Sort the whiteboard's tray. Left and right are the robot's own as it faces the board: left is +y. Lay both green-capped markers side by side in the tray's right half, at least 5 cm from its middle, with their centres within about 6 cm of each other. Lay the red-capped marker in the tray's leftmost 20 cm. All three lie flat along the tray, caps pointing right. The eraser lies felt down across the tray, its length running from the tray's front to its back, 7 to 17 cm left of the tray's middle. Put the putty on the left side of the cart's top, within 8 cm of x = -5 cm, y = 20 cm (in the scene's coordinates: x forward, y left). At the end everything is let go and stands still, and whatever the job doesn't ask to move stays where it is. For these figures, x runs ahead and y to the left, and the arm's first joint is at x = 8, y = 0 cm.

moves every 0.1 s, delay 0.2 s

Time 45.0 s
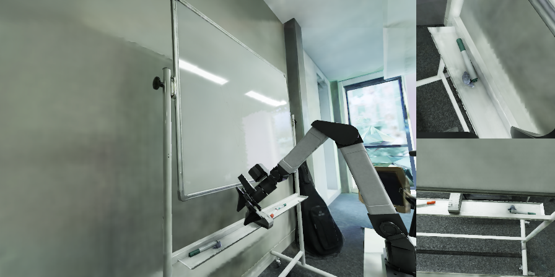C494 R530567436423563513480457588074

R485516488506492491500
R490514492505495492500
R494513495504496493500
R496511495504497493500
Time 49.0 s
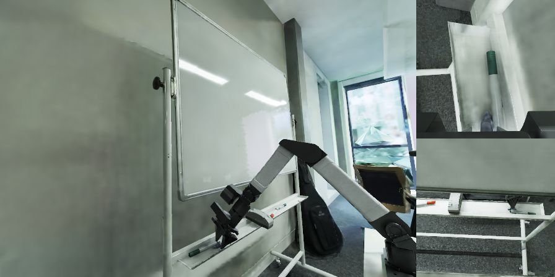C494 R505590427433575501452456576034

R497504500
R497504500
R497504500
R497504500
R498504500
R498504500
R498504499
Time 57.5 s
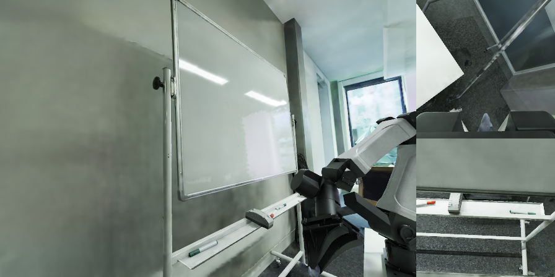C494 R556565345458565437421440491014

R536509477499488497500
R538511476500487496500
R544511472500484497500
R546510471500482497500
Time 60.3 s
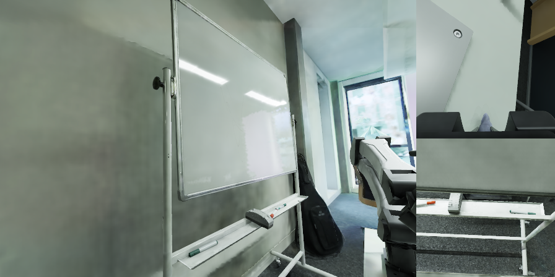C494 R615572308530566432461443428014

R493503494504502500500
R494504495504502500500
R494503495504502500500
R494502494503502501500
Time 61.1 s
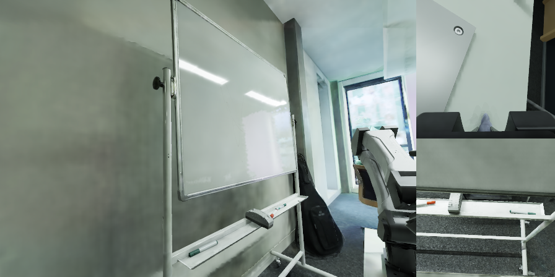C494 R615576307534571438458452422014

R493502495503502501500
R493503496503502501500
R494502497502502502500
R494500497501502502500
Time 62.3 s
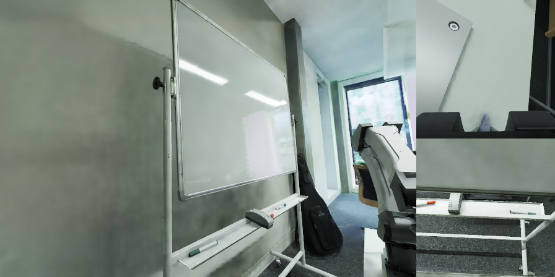C494 R613577305534573441457456421014

hold
hold
hold
R501499500500500500519
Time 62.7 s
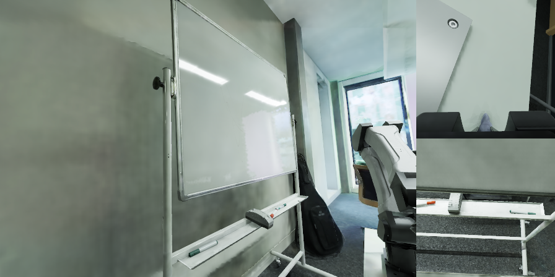C494 R613578305533574442456457421014

R501499500500500500519
R501500500500500500511
hold
hold
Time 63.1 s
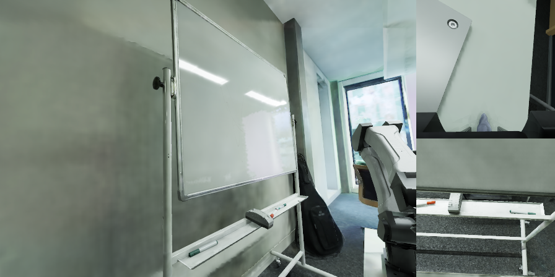C494 R613578305533574441456457421036

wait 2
R501495504
R501490508501500499500
R496482511502502500500
R491478515503504499500
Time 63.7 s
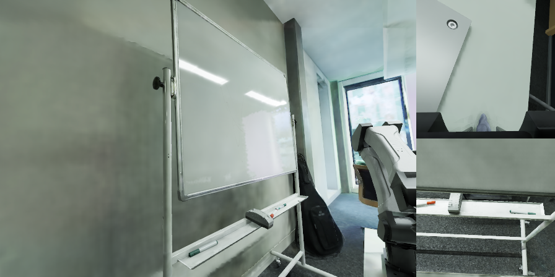C494 R613577305533574441457456421033

R479483518504510500500
R470490520505513499500
R475498519506511499500
R472502519506512499500
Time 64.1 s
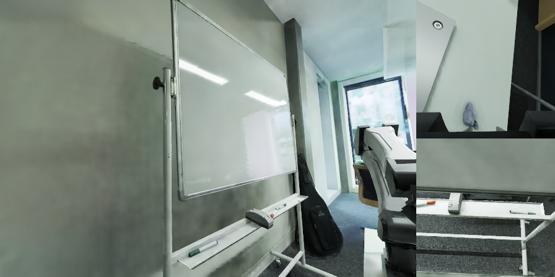C494 R607568306526573436451453427033

R470504519506513499500
R468505519505514499500
R467505520505514499500
R466504521504514500500
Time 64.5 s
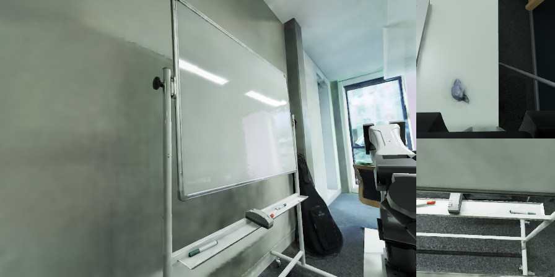C494 R595567310514574435439454435033

R466504521504513500500
R465503522503513501500
R464503523502513501500
R464502523502514502500
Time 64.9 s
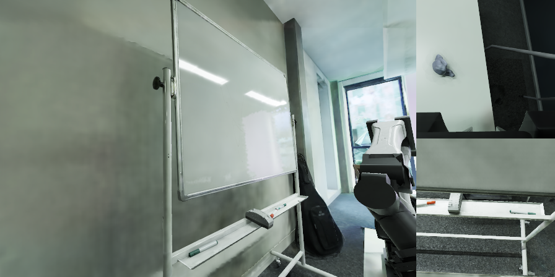C494 R585567315504576435429456445033

R463501524501513503500
R462500525500513503500
R460500527500514504500
R472500518500509503500
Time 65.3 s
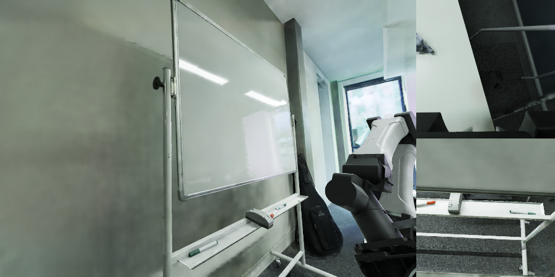C494 R572568323491577437420457459033

R474499518500508504500
R472500523500509503500
R466500531500513503500
R474500523500509503500
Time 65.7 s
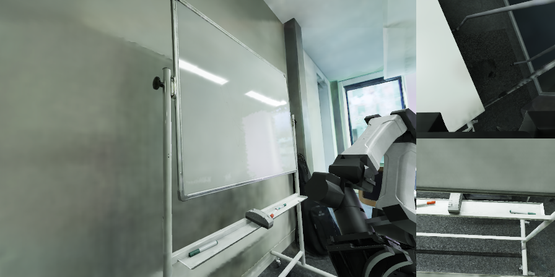C494 R563568330481577439416455470033

R476500523500508504500
R475501527500509503500
R470502535499512503500
R477501526499509503500
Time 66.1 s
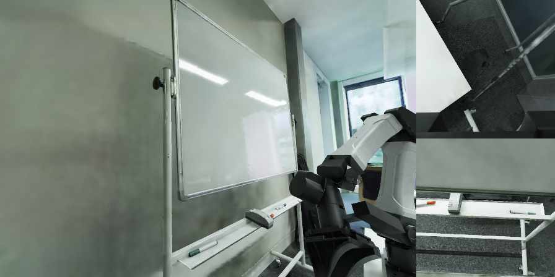C494 R554568338471576442413454482033

R479501525499508504500
R479501528499509504500
R476503536498512503500
R481502528498508503500
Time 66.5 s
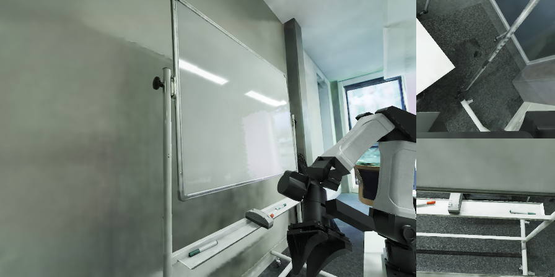C494 R547568348462575446413451493033

R481501527498508503500
R482501529498508503500
R479502536497511503500
R484502527497508503500
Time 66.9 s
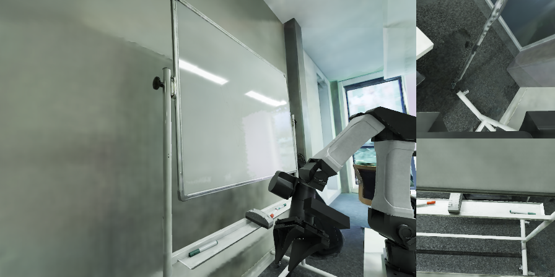C494 R541569358454575452414450505033

R485502526496508503500
R485502528496508503500
R482503537495511503500
R486502527495508503500
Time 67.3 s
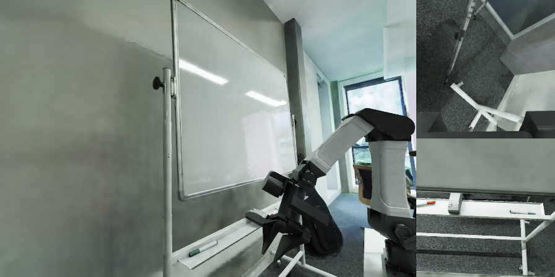C494 R536570369447573458416447514033

R486502526495508504500
R486502528494508504500
R484503537494510504500
R487502529495508503500
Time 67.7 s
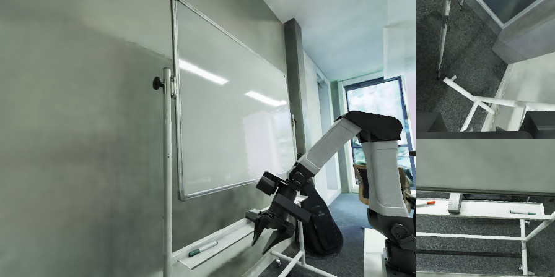C494 R532570379441572463419446523033

R487502527495507504500
R487503528494508504500
R486506537494510504500
R490505530495508503500
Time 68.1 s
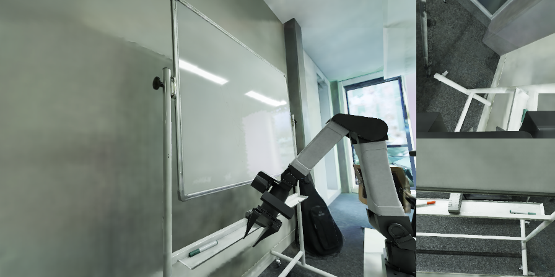C494 R528571390435569469424444533033

R489504529495507504500
R488504529494508504500
R487505538493510505500
R491505529494508504500
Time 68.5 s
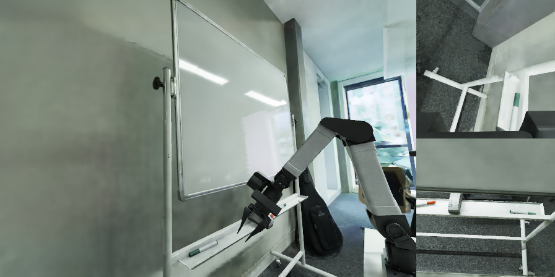C494 R523572402429566475431442543033

R491506529494507504500
R489507529494507505500
R487508534494508505500
R492508527495507504500
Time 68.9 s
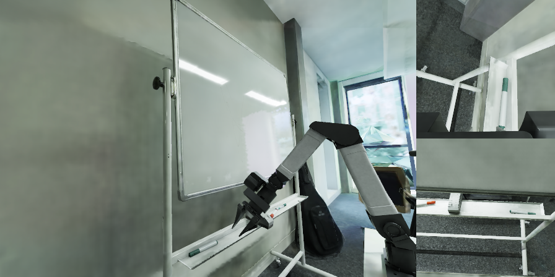C494 R520572413425563481438441552033

R491508521495506503500
R490508516495504503500
R490510517495504503500
R494511516496504502500
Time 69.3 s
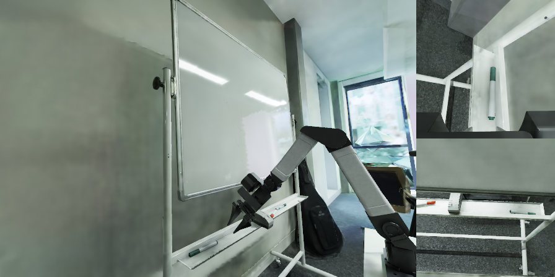C494 R516573422421560487445440558033

R496511513496503502500
R498510508496502501500
R497510506497501501500
R497511504497500500500
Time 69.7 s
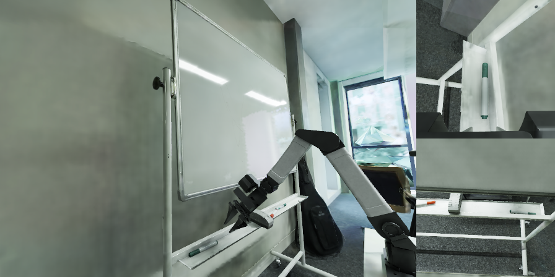C494 R514575427419558489449440561033

R496513504497500500500
R495515503497500500500
R496515502497500500500
R498513500497500499500
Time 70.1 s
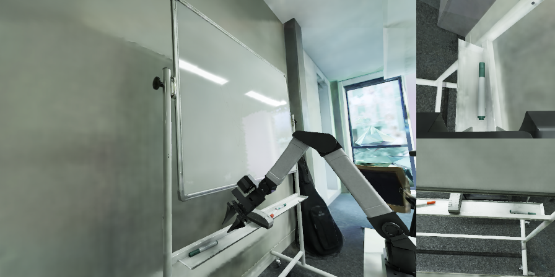C494 R512575428418557490450440562033

R499510500
R500508500
R501509500
R502511499
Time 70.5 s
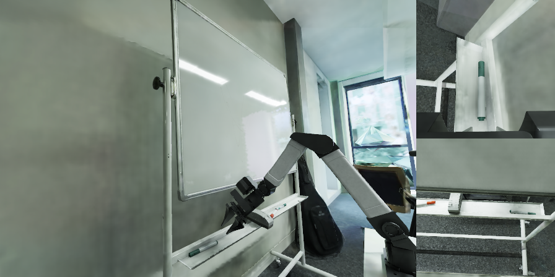C494 R511577429418557490451440563033

R503511499
R502509499
R501505498
R500502499
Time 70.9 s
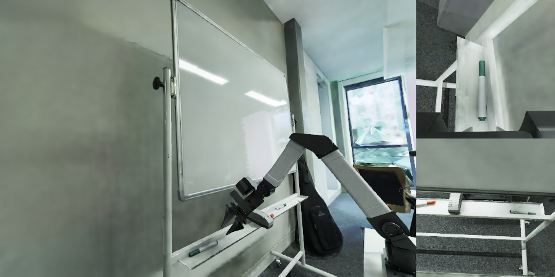C494 R511578429419557490450441564033

hold
hold
R491503496497498502500
R483507494496497502500
R478511493495496502500
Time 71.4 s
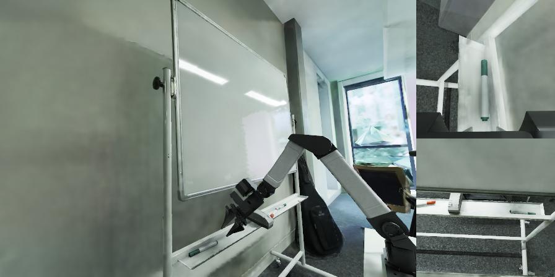C494 R511579429419557489450442564033

R478513493495496502500
R479512491496496502500
R480512491497497502500
R482510493498498501500
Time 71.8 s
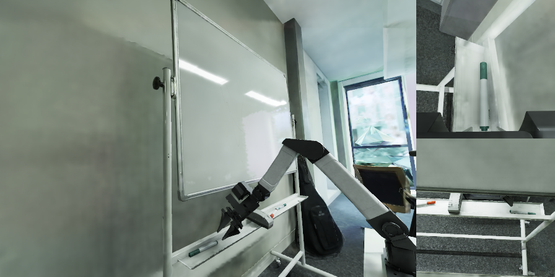C494 R506583429419556485450444566033

R484509496
R488505497
R490505498499499501500
R492505498
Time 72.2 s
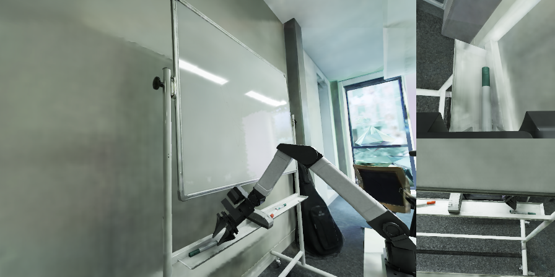C494 R501588428419555482448446566033

R492506498
R493506497
R492507496
R493504496
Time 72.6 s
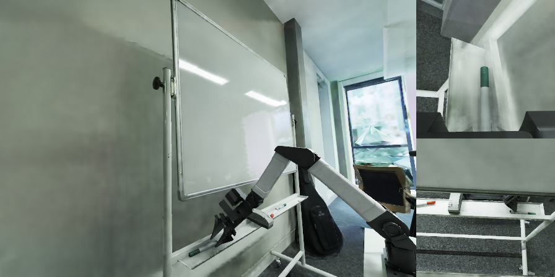C494 R499589428419555482449446567033

R493505496
R495506495
R496506495
R497506494
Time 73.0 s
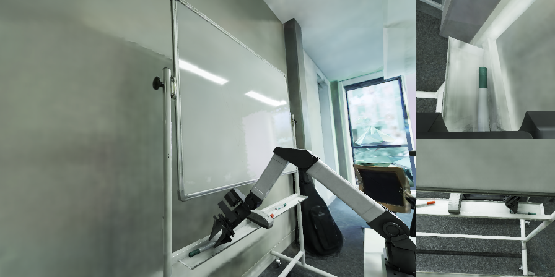C494 R497590429418554481449446567032

R497506495
R498506495
R498506495
R498506495
R498506495
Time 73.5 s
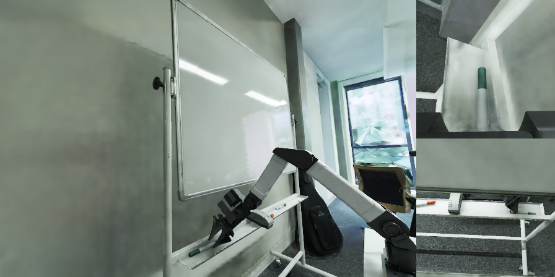C494 R497590429418554481449446567032

R498506495
R498506495
R498506495
R498506495
R498506495
R498506495
R498506495500499499467
R498506495500499499467
R500503497500499499481
R504502501500501498487
R505502503499501498487
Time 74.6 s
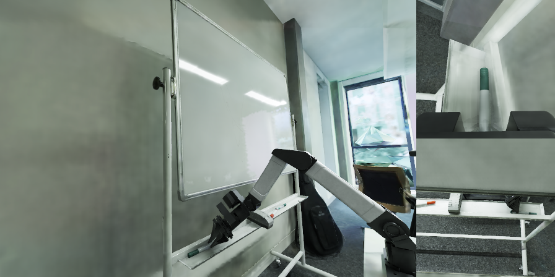C494 R495591427418554480448445566013

R505502503499501498487
R508495500
R511489497
R514481494
R517472492
R515473494
R508474498
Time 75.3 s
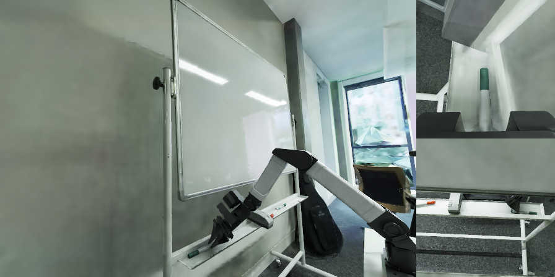C494 R497591426419555479447447566013

R503476502502501503490
R503479502502501503490
R502479502502501503490
R500476504503500503490
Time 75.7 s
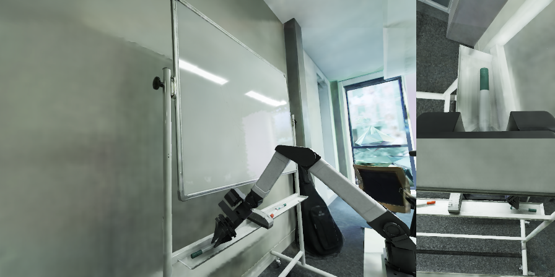C494 R499590424420556478446450567013

R498476505503500504490
R498482505503500503490
R500492503
R502502501
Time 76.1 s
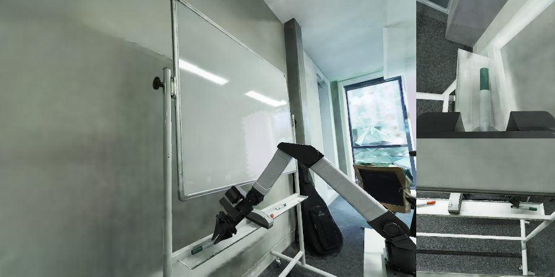C494 R499586424420556479446448567013

R502505500
R501505499
R500504500
R501504500
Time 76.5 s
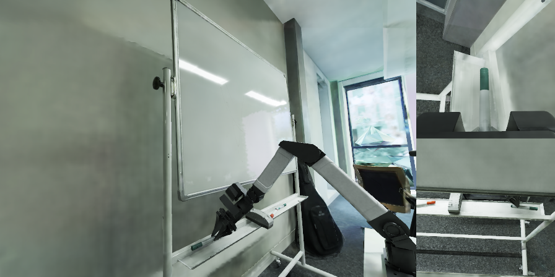C494 R499583425419554480448447566013

R501504500
R501504500
R501504499
R501504499
R500504499
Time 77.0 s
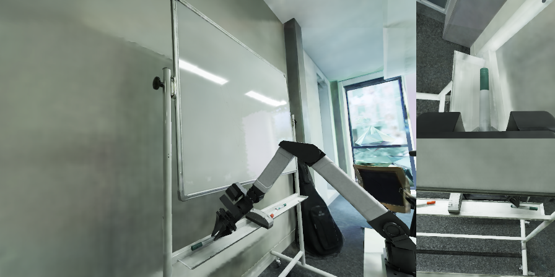C494 R499583425419554480447446566013

R500503500
R500502500
R500502500
R500502500
R500502500
R500502500
R500502500
R500502500
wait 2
R506495502497502500490
R513488504494504501490
R523482511489508502490
R530472516486511503490
R519464513489509505490
R516455514490509508490
R517456512488510508490
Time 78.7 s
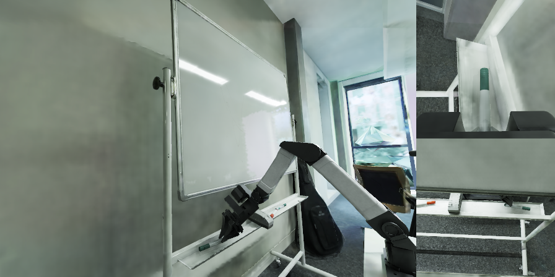C494 R507587428419556482451454574013

R518462509487509507490
R522463514487512507490
R525461517486514507490
R520463512489512507490
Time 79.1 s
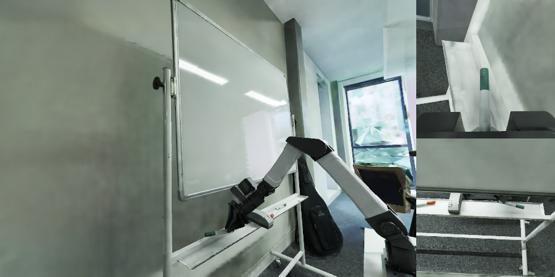C494 R515580436416552487464462585013

R519460515489513508490
R520460516488515508490
R514464511491512507490
R517462515491515507490
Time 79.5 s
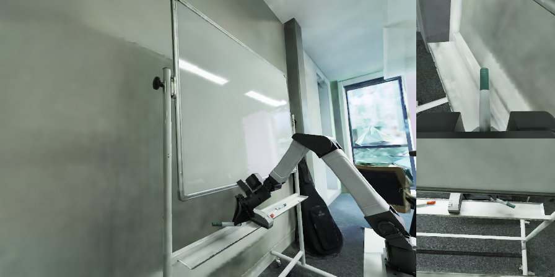C494 R524575442414550495479473594013

R518461518491517507490
R522461522490521507490
R526460528490524506490
R527463529490526506490
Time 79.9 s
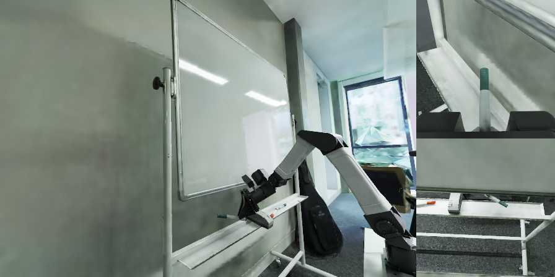C494 R531570447412548504495484599013

R526465527490527506490
R525468526491527506490
R525469526491527506490
R525470527492528506490
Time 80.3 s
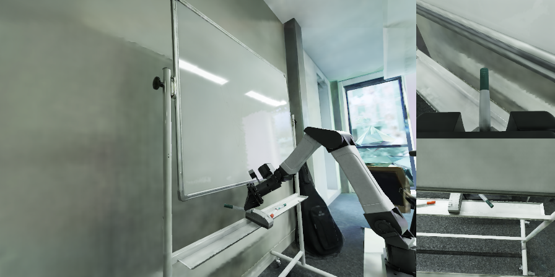C494 R539565455414547518517494598013

R525471528493528507490
R526472529494529507490
R526472530495529508490
R526472531495529508490
